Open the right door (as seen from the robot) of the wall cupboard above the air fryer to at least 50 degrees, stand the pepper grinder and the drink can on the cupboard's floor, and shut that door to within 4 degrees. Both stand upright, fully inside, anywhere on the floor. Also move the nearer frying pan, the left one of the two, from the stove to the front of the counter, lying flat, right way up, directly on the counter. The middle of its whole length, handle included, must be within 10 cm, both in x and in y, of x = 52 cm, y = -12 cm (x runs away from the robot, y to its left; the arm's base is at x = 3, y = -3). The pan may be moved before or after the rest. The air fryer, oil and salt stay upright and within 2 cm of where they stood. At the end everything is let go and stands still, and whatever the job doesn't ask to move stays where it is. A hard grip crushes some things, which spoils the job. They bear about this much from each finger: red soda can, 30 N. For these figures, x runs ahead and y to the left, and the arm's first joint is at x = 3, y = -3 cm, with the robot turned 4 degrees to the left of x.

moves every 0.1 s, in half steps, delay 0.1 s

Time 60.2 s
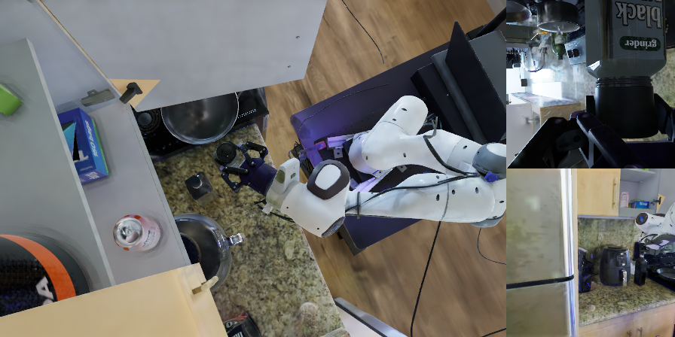C579 R477766314422528556441498419054e644756291

R473388472493478480490
R471390476493472480490
R466392475493470480490
R464394475496464479490
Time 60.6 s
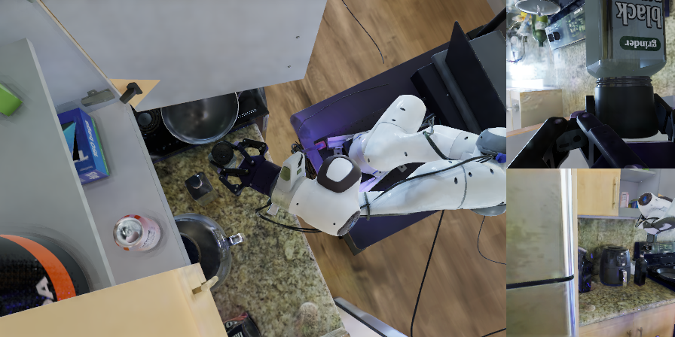C579 R476742308416528546451498413054e643749300

R459394474496462479490
R456396472496456479490
R452396471496452479490
R447398470498450479490
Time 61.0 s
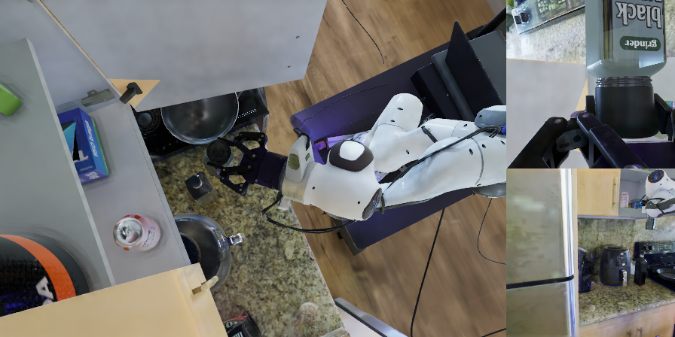C579 R476719303409528529469498405054e641742311

R441400468500448480490
R436402465500446480490
R432402461502446481490
R427404458503446480490
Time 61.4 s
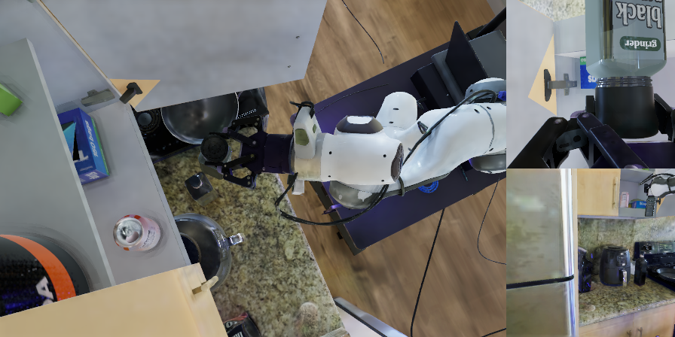C579 R476695298404529506493499400054e635736324

R423404452504446481490
R399416444505450484490
R377428438505452484490
R353470440505464484490
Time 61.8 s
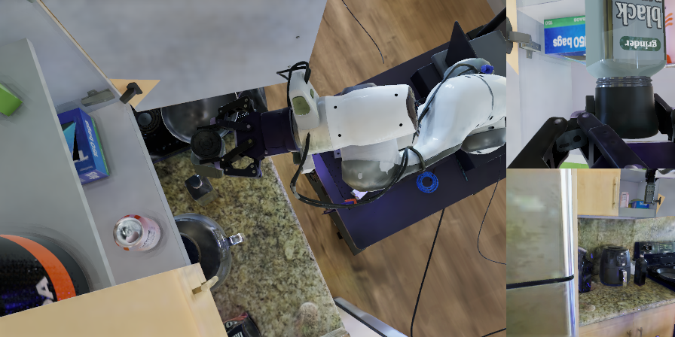C579 R473674294406530485516499401054e621731332

R366506452505476486490
R359532454505482486490
R371546458505486486490
R371554456505488486490
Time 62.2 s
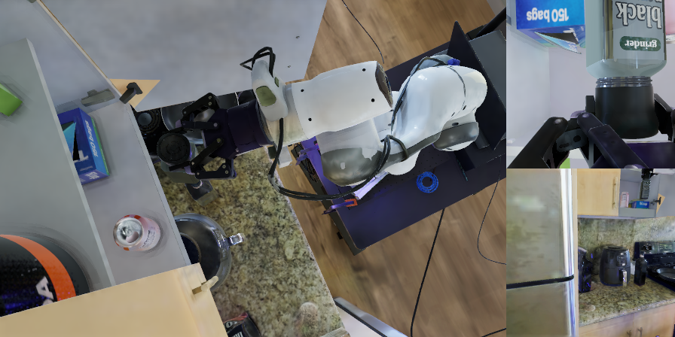C579 R462669290408531477523499403054e605730333

R365558456506492489490
R372562461506494489490
R368566466507496488490
R371566468506498489490
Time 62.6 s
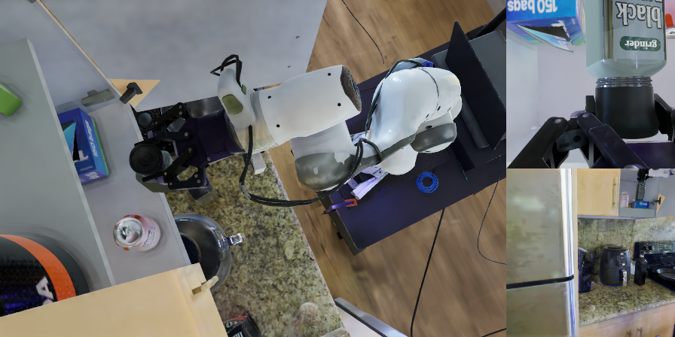C579 R451670285409532474527499404054e593731332

R390564473506498489490
R398564473504498488490
R406566475504500488490
R418564479504500488490
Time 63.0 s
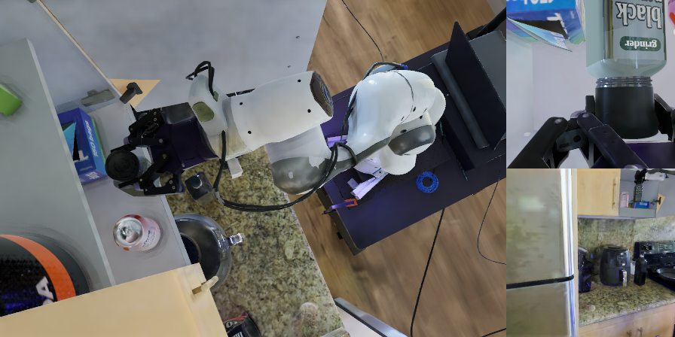C579 R442671283409532474528500404054e582733330

R423570480503500490490
R427578480503500490490
R433580482504500488490
R440580483504500488490
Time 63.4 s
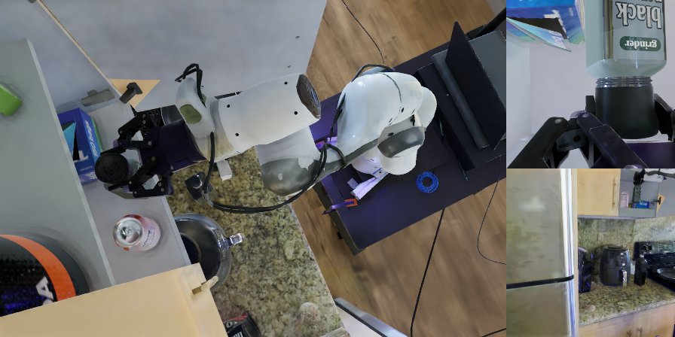C579 R437672282409532473528499404054e577735330

R445580484504500491490
R446578485504502491490
R446584485504502491490
R450590487504502491490
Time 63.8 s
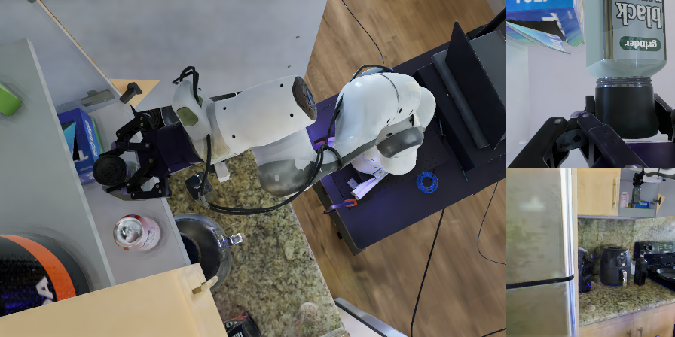C579 R437673281409532473528499404054e576735329

R451588488504502491490
R456584492506502489490
R461580496504502488490
R464574498504502488490
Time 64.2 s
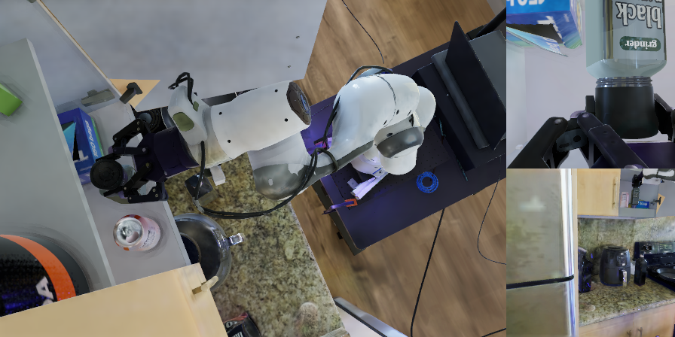C579 R435675280409532473529499404054e576735329

R464572498504502488490
R464574498504502488490
R466566499504502491490
R474546501503502492490
